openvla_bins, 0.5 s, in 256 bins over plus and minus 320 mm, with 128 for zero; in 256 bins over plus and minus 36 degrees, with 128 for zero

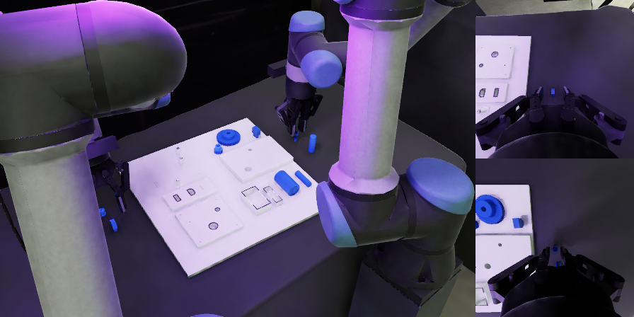R 152 -82 1304, 0 76 65, 85 -34 40, 25. L -271 108 1069, 25 93 27, -85 35 -41, 43. Camera 835, 0 -76 -65

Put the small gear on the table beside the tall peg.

128 121 122 128 128 128 76 128 128 128 128 128 128 129
